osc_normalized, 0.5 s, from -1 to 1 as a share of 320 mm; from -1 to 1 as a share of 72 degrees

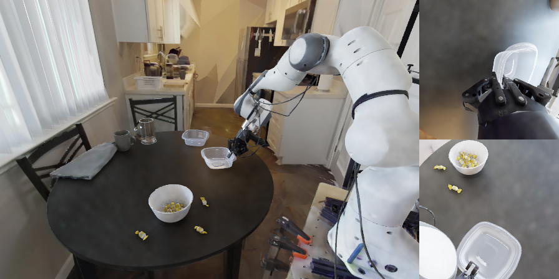R 576 -311 49, 32 40 -86, 57 65 51, 16. Camera 118 559 594, 52 -75 -42, -82 -58 2

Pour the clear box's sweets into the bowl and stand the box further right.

[0.001, -0.001, 0.000, 0.000, 0.000, 0.000, 0.64]
